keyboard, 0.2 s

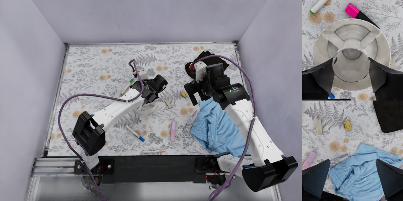R 220 705 318, -19 82 53, 86 -13 50, 93. L -44 795 333, -21 83 51, 94 2 35, 62. Camera 896, -1 93 37, 100 1 0

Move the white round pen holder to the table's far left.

L> x41
